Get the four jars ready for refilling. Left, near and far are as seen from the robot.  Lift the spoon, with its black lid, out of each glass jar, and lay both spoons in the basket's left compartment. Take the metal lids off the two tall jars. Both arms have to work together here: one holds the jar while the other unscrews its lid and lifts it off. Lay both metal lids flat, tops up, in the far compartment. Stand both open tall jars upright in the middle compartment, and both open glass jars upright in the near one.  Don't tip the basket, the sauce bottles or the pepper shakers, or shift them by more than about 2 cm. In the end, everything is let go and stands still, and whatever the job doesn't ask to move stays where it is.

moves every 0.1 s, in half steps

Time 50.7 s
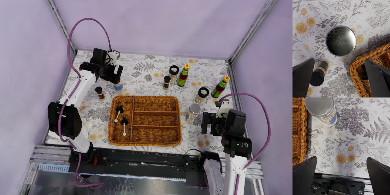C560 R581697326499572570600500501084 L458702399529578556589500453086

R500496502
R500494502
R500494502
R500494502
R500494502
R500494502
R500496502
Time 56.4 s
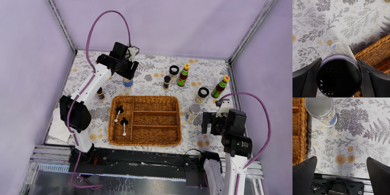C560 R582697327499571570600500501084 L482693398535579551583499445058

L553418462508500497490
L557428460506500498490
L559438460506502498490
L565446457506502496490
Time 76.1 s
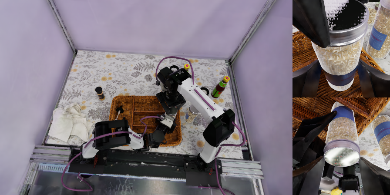C560 R536704347498600503589500545059 L538723348552502585585502448058

R498478504506496504490
R500486502
R502494500
hold
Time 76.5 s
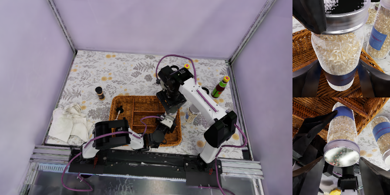C560 R536701347497600506589500546059 L538723348552502585585502448058

hold
hold
hold
R499494510502502500490
R499488518504502502490
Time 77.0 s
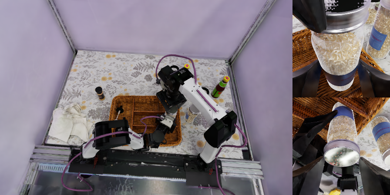C560 R536701347497600506588500547059 L538723348552502585585502448058

R499476538506508504490
R500476554508514503490
R501490568506528502490 L500500500502500500519
R504508578504542500490 L500498500502500500519
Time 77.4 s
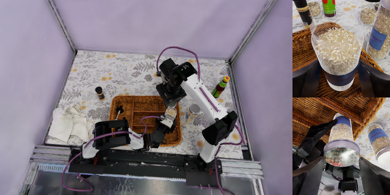C560 R534694353492599514589501545059 L538723348552502585585502448058

R506522580500552498490 L500498500502500500518
R504526582502560498490 L496512500
R506534576504558498490 L488526495497500514500
R507542570504558498490 L485528491493500519500
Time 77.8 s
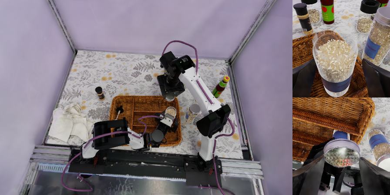C560 R534695365495598517598501521059 L540718349552498585585497448076

R506568556504546498490 L476516478488500521500
R504590552506538498490 L469502464484500521500
R503580542506526498490 L472510468485500519500
R505584534506520498490 L457522461482502523500
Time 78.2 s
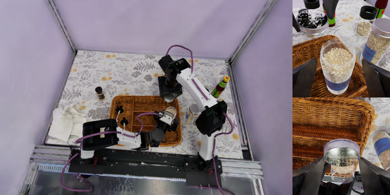C560 R534705368499599516600500508059 L538709346552500586586495449076

R505580534510514501490 L441544462478504530500
R506580528508512499490 L437552467478504534500
R508572521508510501490 L422548472478506530500
R504556526512510503490 L414554474478508530500
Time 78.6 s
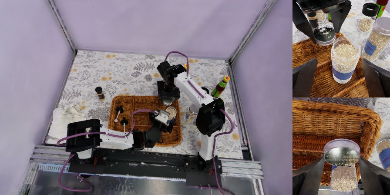C560 R534717369500599515600499507059 L530705343552508585586495448076

R506552524512510503490 L408568477478510534500
R507548518510510501490 L406566477478510534500
R507544516510510501490 L404562479478512532500
R507540514508510501490 L404566481476512532500
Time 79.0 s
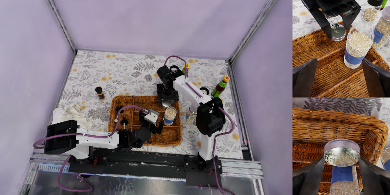C560 R533725369500599516600499506059 L517703341555516582584496445076

R509538511506510502490 L399568483476512534500
R509534509506508502490 L399568485476512534500
R509534507504508502490 L402576483477512536500
R508534505504508500490 L398578481475512538500
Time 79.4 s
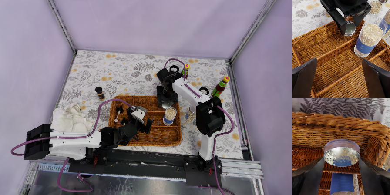C560 R534730369500599516600500506059 L504700340557522579582495442076

R506534504502508500490 L398578479473512540500
R506534504502508500490 L400580477473512540500
R508536501502508500490 L398580475473512540500
R508538499500508500490 L396586476471514542500
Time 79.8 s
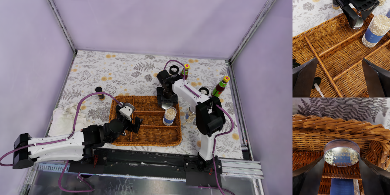C560 R534733368499599517600500505059 L490698340559528576580493441076

R508536499500508500490 L400588475471514544500
R506532500500508500490 L400586473471516544500
R506532500500508500490 L405584469471518544500
R506532498498506500490 L413576468471518542500
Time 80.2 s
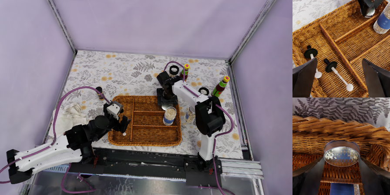C560 R534735368499599517600500505059 L475700340557537573580495440076

R506530498498506500490 L440568468475518538500
R506528500498506500490 L453556467476520532500
R506528498498506498490 L462544469478520526500
R506530496498506498490 L464536473480516522500
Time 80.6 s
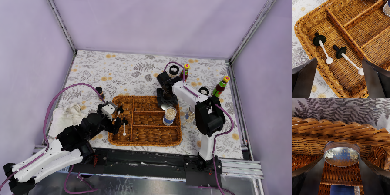C560 R534735369499598518600500505059 L466703339555546569579499438076

R508530495496506498490 L466532476481514519500
R508530495496506498490 L478532474481516517500
R508528495496506498490 L482532475481516517500
R506528496496506498490 L488530479483512513500
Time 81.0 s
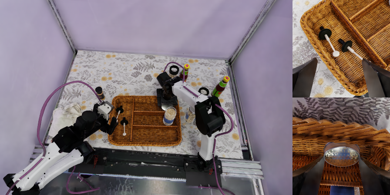C560 R534736368499598518600500505059 L462703338554550567578501437076

R506530496496506498490 L490528479483512513500
R508532495496506498490 L490528479483512511500
R508530493496506498490 L487524481485510511500
R506524498496504498490 L489524481485510509500
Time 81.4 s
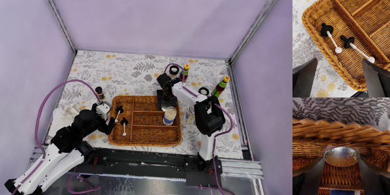C560 R534738368499599517600500504059 L459704338554552566577502436076

R504516500 L497524480485510509500
R502512502 L501524482484510507500
R504512502 L505524482484510507500
R504512500 L505524484486508507500
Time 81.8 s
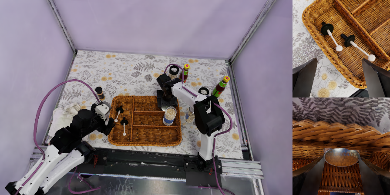C560 R534739368500599517600500503059 L458704337554553565576502435076

R504508500 L503524486486508507500
R504504500 L503524486486506507500
L503520488486504505500
L503516492490504505500
